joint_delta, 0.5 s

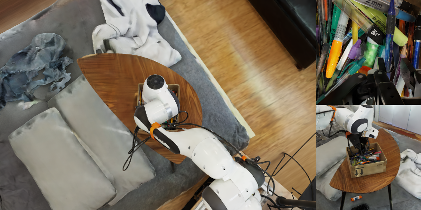R joints -8 4 -4 -116 10 119 17, 557 -83 83, -1 14 -99, 55 83 11, 20. Camera 298 149 1503, 17 -19 -97, -74 -67 0

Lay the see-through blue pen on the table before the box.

R503504504473496533514499
